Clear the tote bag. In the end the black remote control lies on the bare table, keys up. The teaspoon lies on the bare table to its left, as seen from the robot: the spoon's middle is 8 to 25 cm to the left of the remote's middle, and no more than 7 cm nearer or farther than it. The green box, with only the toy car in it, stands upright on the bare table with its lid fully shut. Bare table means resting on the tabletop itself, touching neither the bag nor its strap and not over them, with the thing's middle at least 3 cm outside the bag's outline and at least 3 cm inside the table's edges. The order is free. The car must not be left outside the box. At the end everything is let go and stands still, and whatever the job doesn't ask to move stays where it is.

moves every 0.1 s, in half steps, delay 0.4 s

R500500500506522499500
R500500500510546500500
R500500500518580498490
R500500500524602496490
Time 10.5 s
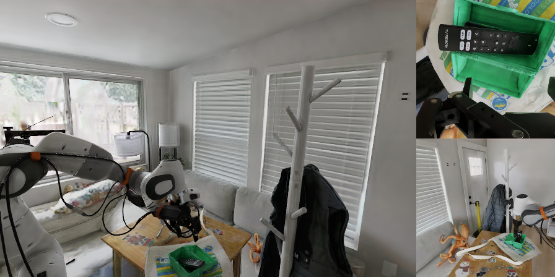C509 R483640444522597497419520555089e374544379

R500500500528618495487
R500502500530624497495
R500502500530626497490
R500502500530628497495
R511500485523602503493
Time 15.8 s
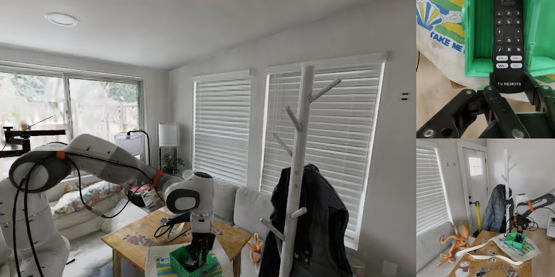C509 R496650424499600500570500571037e388544388

R501460494
R502420493
R502382493
R502366493
R501368496
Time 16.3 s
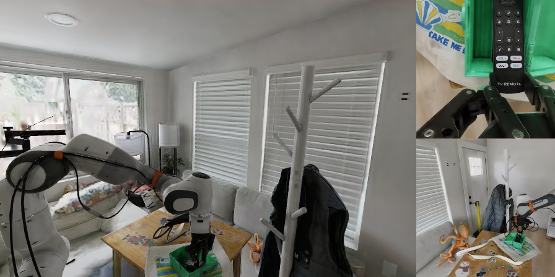C509 R496650424501600501570499572037e386544387

R499406494
R499440496
R499464496
R499474496497500505490
R501476496
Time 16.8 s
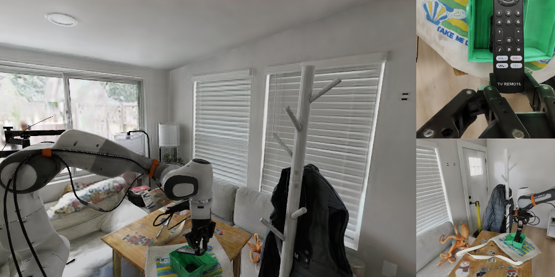C509 R496634424502600502569497572037e383544386

R501476496
R501478498
R503484497
R503492497
hold
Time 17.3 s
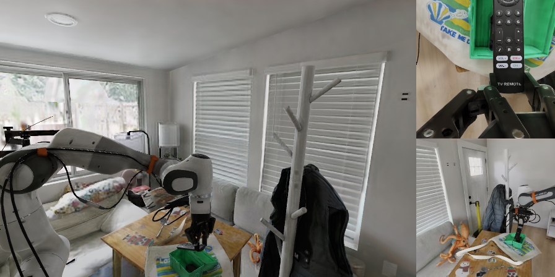C509 R496631424501600501569498572037e382544386

R501504498
R501506498
R500502500
hold
hold
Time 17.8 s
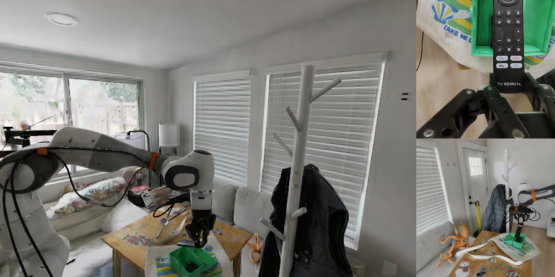C509 R496629423500600501570499572037e382544386

hold
hold
hold
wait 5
R479502517499490502490
R461504534497478503490
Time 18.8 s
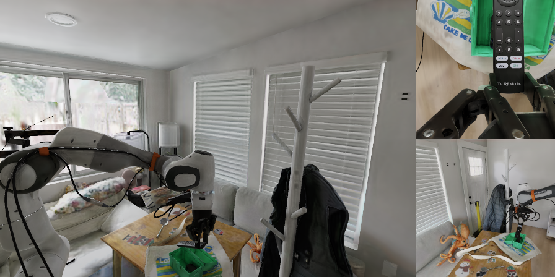C509 R496629423500600500569500572037e383544386

R443506553493466506490
R429510562491460506490
R436510550493466506490
R434514549493464506490
R431516547494462508490
R439516537494466508490
R436516542494464508490
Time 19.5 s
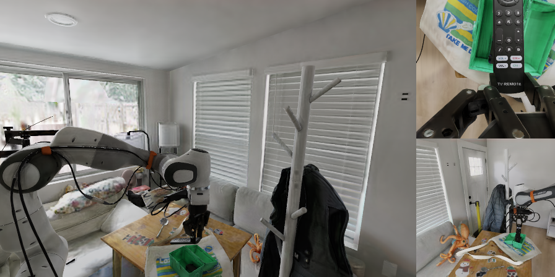C509 R489630433497600497555504583037e382544386

R433518547494462508490
R439516539496466507490
R437514544494464508490
R431514547494462510490
R442512541496468509490
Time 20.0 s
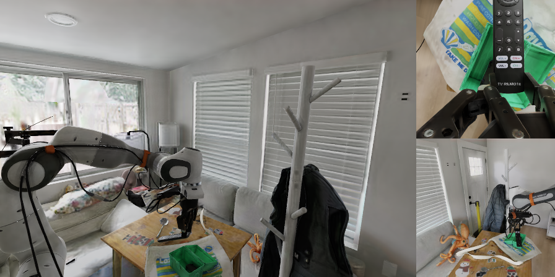C509 R479631442494600493538509592037e381544387

R439510545496466509490
R436508550495462512490
R445508544496468511490
R441506553497466513490
R440506560497462515490
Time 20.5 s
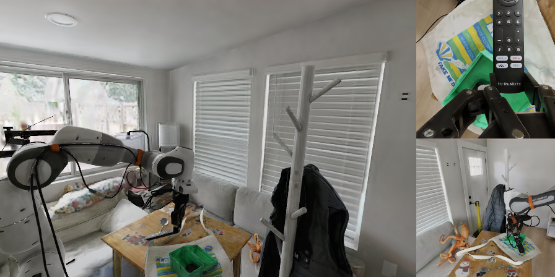C509 R468632453491599488514514598037e380544388

R449506555497468515490
R445506563498466517490
R441508570499464521490
R449508562500470518490
R446520564501468520490
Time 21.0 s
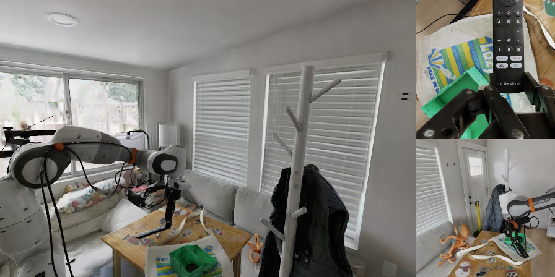C509 R457633461490598482491517598037e380544390

R442530567499464523490
R450530557501470520490
R447538560499468523490
R443544563499466523490
R449538555501470522490
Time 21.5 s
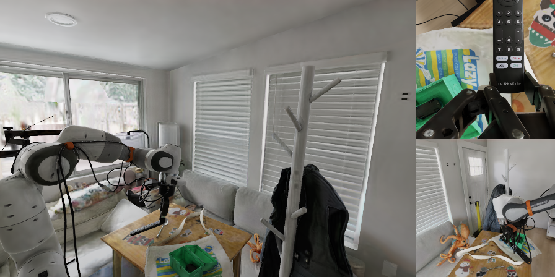C509 R447635470487597477468518593037e382544394

R445542561501468522490
R443544563502466524490
R450538557501472522490
R447544562502470524490
R444548565502466526490
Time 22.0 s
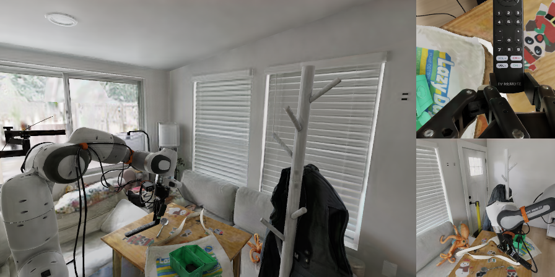C509 R438642479484595472448516584037e387545400

R450540557504472524490
R453550552502472524490
R462554546504472524490
R466552539504474524490
R475552533504484518490
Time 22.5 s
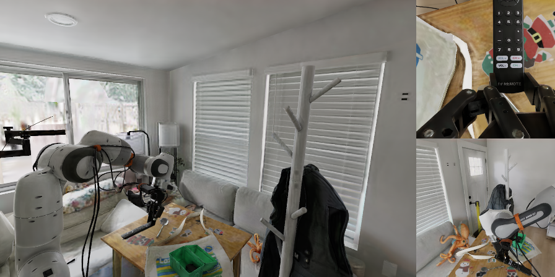C509 R431648487481593468432511572037e391547407

R484548528505492513490
R488542526506496509490
R489532521506498509490
R490526519506500507490
R490526517505500505490
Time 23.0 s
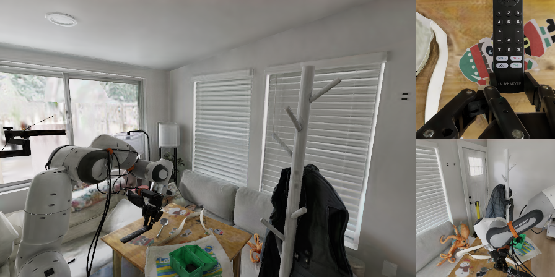C509 R425658492478590464420504560037e395551414

R490526517505502505490
R489526515505502505490
R489526513505502505490
R489526513505502505490
R488526511505500505490
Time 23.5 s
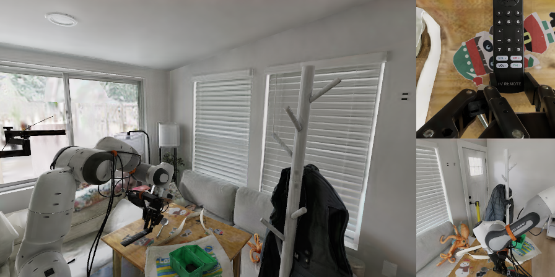C509 R425662493477590464419503559037e397552416

R490522511505500503519
R490518509505500503519
R490514509505502503519
R490512509505502503511
R490512509
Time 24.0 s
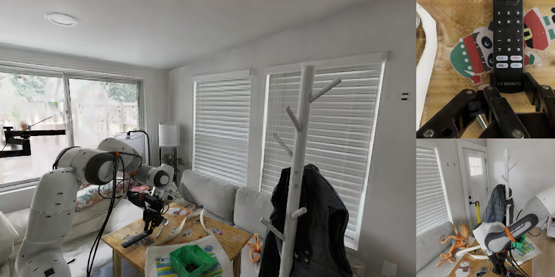C509 R425664493476590464419502559037e398552417

R490512509
R489512507
R490510502
R494508499
hold
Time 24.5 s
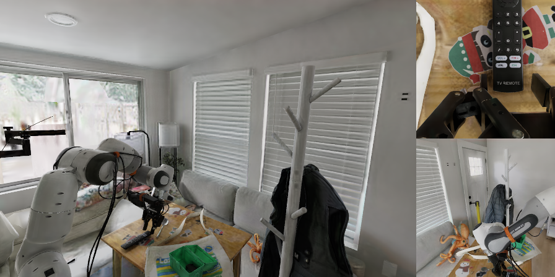C509 R425664494476590464419502559056e398553417

hold
hold
hold
hold
hold
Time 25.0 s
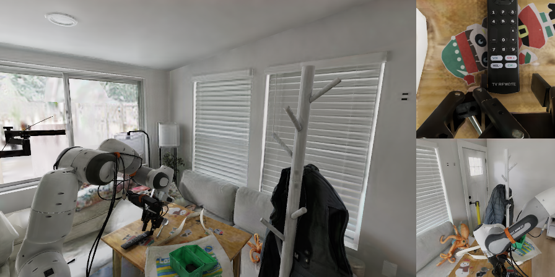C509 R424666494475590466420500560056e398553417

hold
R502476501504494499500
R505454503508492498500
R513440509519482495493
R522432513527474492493
R536442520533468490490
R544456520534464488495
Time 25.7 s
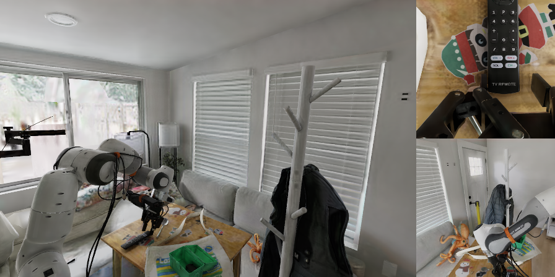C509 R424665495475591466419499558056e398552416

R553476524534462486492
R557488523529462485495
R543496514520472489500
R542502511518474488495
R540506511517474486500
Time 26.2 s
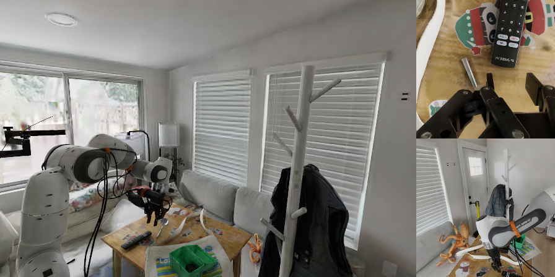C509 R430656500484597480410494542043e394549411

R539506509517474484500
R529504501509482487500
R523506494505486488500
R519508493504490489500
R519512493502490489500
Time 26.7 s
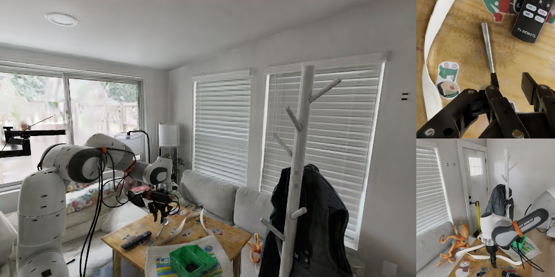C509 R438656506492600495403494523034e392548408

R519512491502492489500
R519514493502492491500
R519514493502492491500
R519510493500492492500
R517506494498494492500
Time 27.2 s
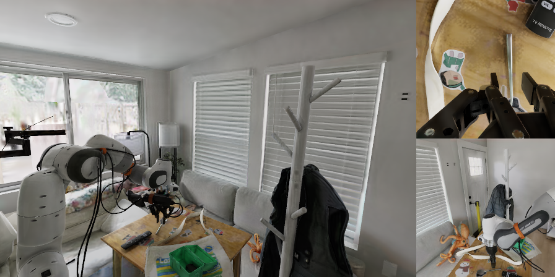C509 R439659507496600499402496517034e392548408

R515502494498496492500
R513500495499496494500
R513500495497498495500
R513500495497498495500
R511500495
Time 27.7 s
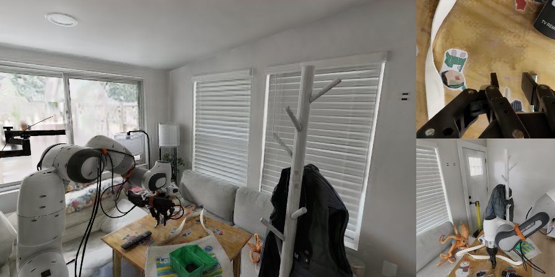C509 R440661507497600501401497515034e392548408

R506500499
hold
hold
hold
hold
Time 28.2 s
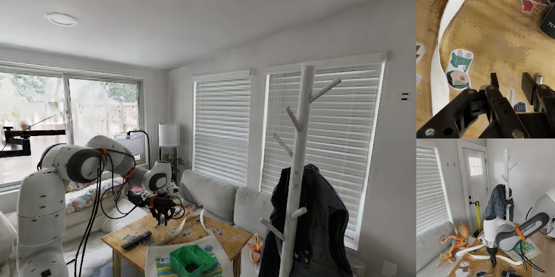C509 R442661507499600500401499514034e392548408

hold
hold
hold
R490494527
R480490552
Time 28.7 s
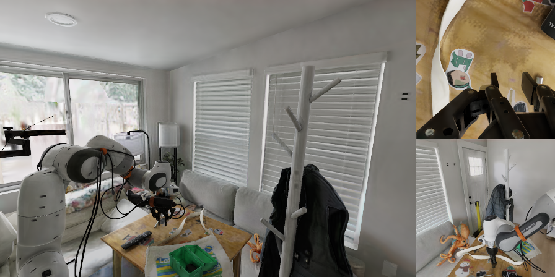C509 R442661507500600500401500513034e392548408

R471492577500498500500
R467496586
R470500581
R476504570497498505500
R485502551497498505500
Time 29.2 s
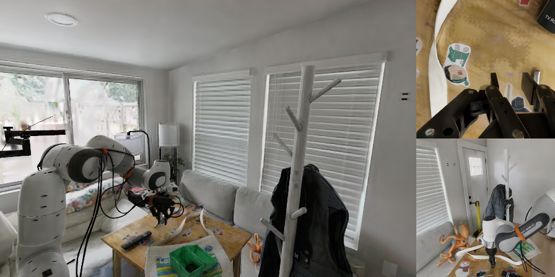C509 R440660512501600501401501514034e393549410

R489504540497498505500
R489502533
R487502530
R486502528
R486502526
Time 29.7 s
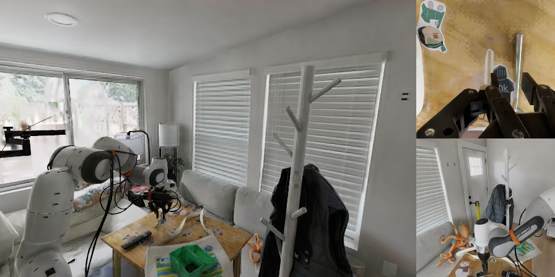C509 R436660523501600502401501513034e396552416

R487502524
R489502523
R489500521
R491500514
R492500510
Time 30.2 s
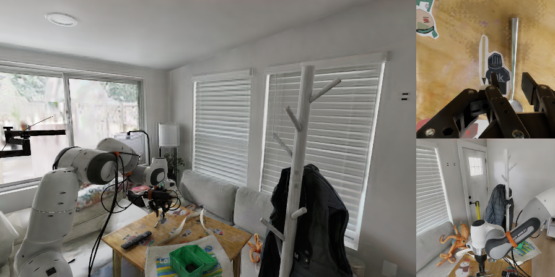C509 R434661527501600502401501513034e397553419

R493498506
R495498503
R494498501
R494498501
R495498503
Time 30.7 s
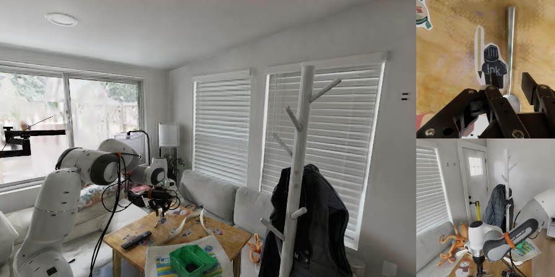C509 R434661530501600502401500513034e398554421

hold
hold
hold
hold
hold
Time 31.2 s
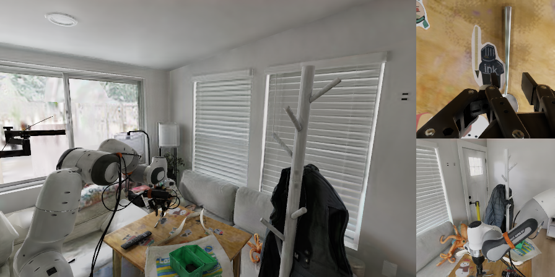C509 R432661531500600500401500512034e398555421

hold
hold
hold
hold
hold
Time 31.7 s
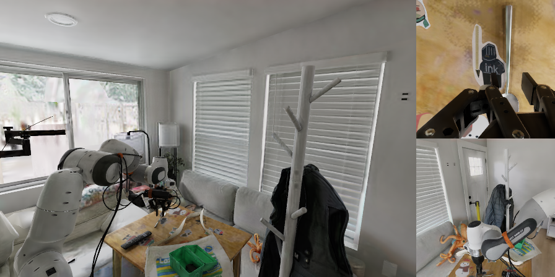C509 R433661531499600500401499512034e399555422

R499514496500496500500
R497530495498494499500
R497538497500494500500
R495544497
R498538499
R498532500
R500520502503496497466
R500512502503496497466
R500508502504496499470
R496508501504498499480
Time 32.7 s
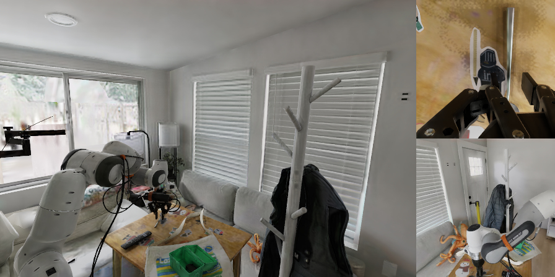C509 R432666530499600498401499511034e400556423

R496508501504498499491
R496508501
R496508501
R498508499
R497508497
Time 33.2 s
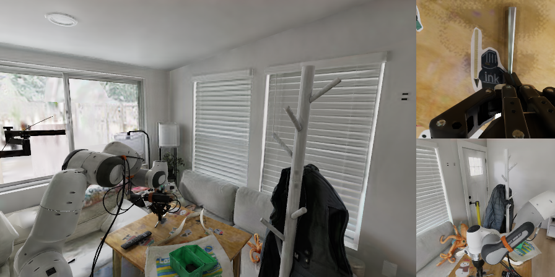C509 R433667530499600498401499511005e401557424

R497508497
R497508495
R497508495
R497480495
R497454495
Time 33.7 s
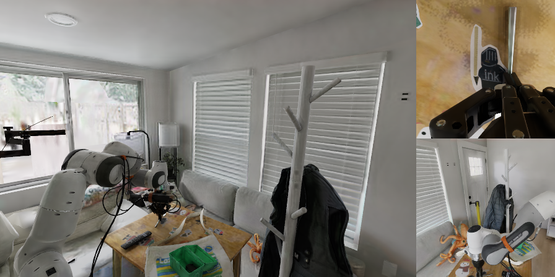C509 R433667531500600499400500510005e400556424

R499426494
R499400494
R497410495
R495430495
R493456496
R493472498498500507496
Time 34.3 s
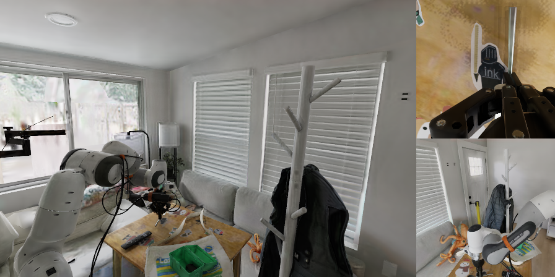C509 R433663531501600500400501509005e399556422

R493478498498500507496
R493478498498500507496
R498480499
R500482500
R502488500
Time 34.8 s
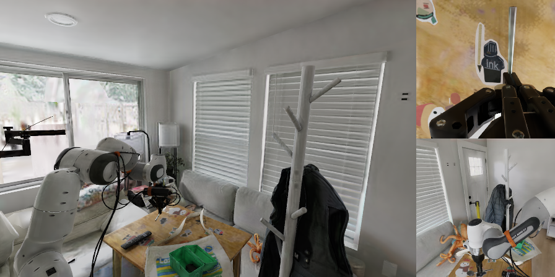C509 R433657530502600501400501509005e397554420

R502496500
hold
R501502498
hold
hold
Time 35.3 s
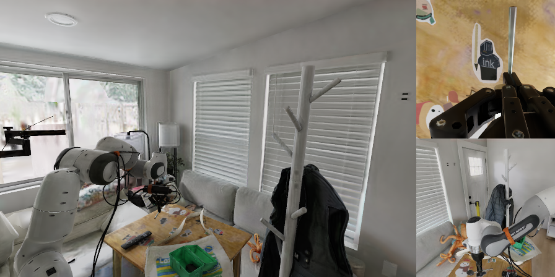C509 R432654530499600500400499509005e397554420

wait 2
R479498482500508500496
R461492464500514500496
R439488445500522498496
R426486431499526496496
R416484425501528496496
R437488441501522496496
R438494441503524495496
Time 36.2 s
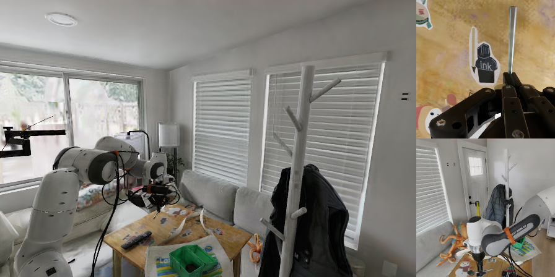C509 R429654528498600499401498513005e395552417

R438498441505526495496
R429504437505528495496
R445504451505522495496
R443504450504522493496
R440508447505526495496
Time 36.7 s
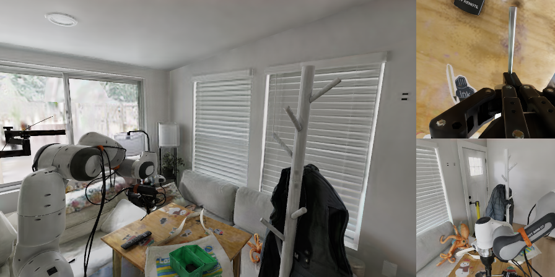C509 R417651517497600498403498526005e387547408

R432510440505528495496
R448510453507522494496
R450520454506524492496
R452528456506526492496
R453534460506526492496
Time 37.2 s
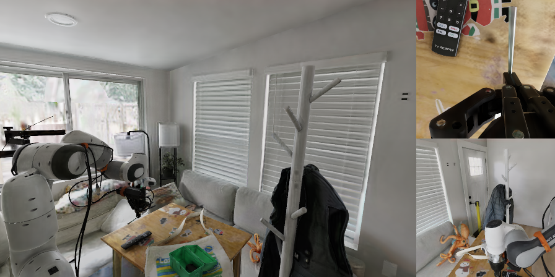C509 R406652507496600497408498538005e379545399

R466540471507520494496
R479542482507516494496
R490540492505512495496
R494532499505510497496
R495526505505506497496
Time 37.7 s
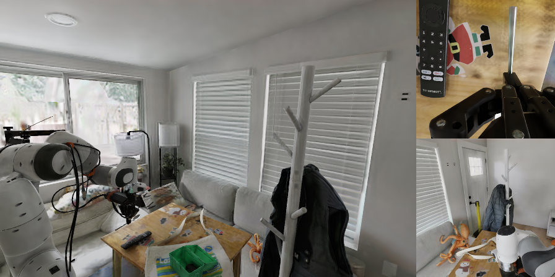C509 R397657499498600497413499549005e374544393

R494524510505506497496
R494526510505504497496
R493524512503504497496
R495524512503504497496
R495522512503504497496
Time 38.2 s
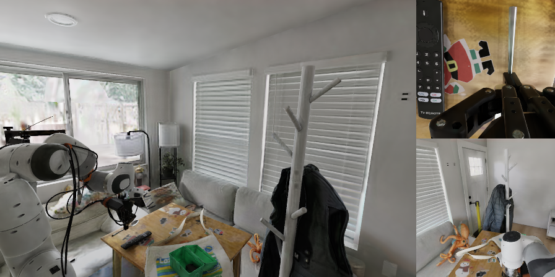C509 R396662496498600498415500552005e373544392

R495522512505504497496
R496522511505504495496
R496518511503504495526
R496512511503504495526
R497510513503502495523
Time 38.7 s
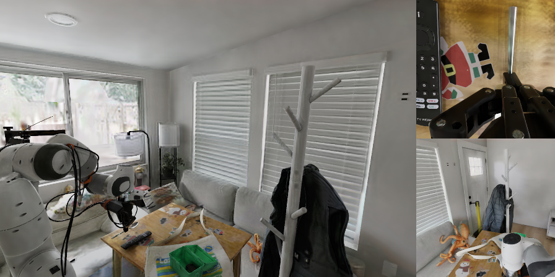C509 R396665496498600498415499552005e374544393

R499508513503502495513
R499508513503502495500
R500508508
R503506505
R504504501
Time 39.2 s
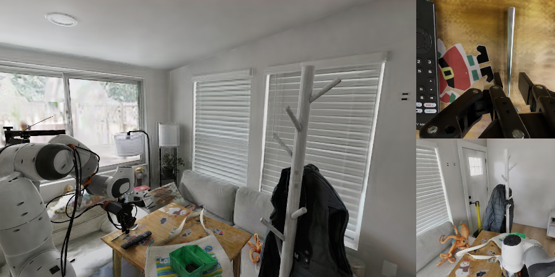C509 R396666496498600498415499553029e374544394

R506502499
R504500499
hold
hold
hold
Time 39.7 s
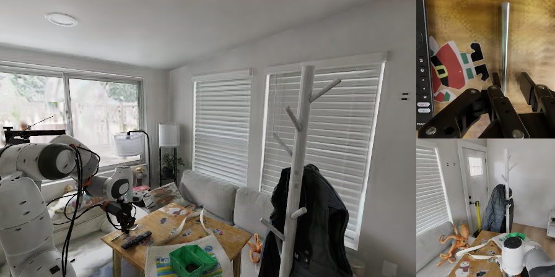C509 R395667498499600499416500554031e374544395

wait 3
R501472498502506500500
R503446497502510500500
R521426487500524500500
R535414473499538502500
R552424459499546504500
R562438450499548506500
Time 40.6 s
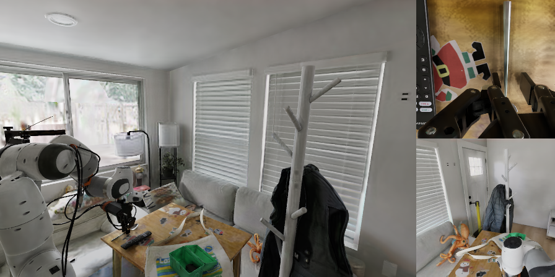C509 R396667498500600500416500555031e374544394

R550456453499540506500
R552466451500538508500
R551472447500540508500
R543476449500536508500
R547476446500538508500
